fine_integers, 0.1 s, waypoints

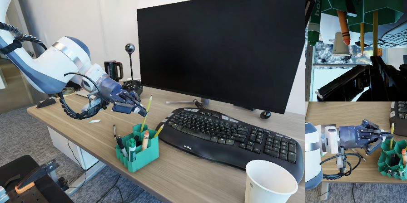R 602 3 154, 27 -84 -46, 95 32 -2, 6. Camera 258 -332 388, 70 60 -38, 64 -77 -4
60187,296,15362,12425,17535,-7801,573

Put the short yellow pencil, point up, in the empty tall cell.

61224,1068,12045,12555,17479,-7535,0
